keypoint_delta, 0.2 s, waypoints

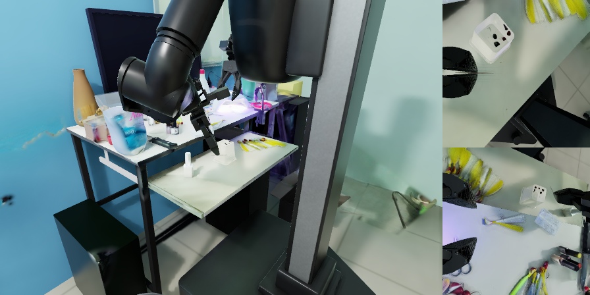R 27 256 1133, -20 90 -38, -89 0 46, 49. L -14 388 834, 42 91 3, 10 -1 -100, 1. Camera 356, 0 40 91, 100 0 0

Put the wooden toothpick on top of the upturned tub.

R500500500504500498496500503 L503464513501499509502499500
